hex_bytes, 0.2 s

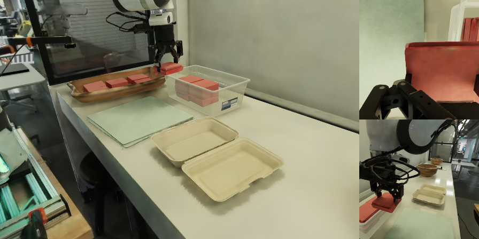R -58 253 955, 3 100 -2, 81 -2 59, 77. Camera 409, -2 45 89, 100 5 0

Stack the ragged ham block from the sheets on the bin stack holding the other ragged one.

83B96C7F17F78017FA959
